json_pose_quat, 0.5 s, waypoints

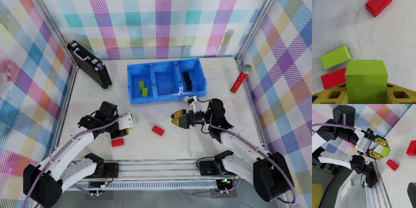R 177 -70 228, 1 100 -6, 61 -5 -79, 93. L 183 164 121, 26 -42 -87, -95 -25 -16, 31. Camera -156 3 957, 49 1 -87, -2 -100 -2
{"right": {"position": [0.177, -0.070, 0.228], "rotation": [0.648, -0.691, -0.229, -0.225], "gripper": 0.093}, "left": {"position": [0.183, 0.164, 0.121], "rotation": [0.088, 0.754, -0.605, 0.240], "gripper": 0.031}}

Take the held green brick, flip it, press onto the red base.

{"right": {"position": [0.175, -0.063, 0.254], "rotation": [0.652, -0.659, -0.260, -0.268]}, "left": {"position": [0.177, 0.050, 0.218], "rotation": [0.229, 0.488, -0.651, 0.534], "gripper": 0.000}}
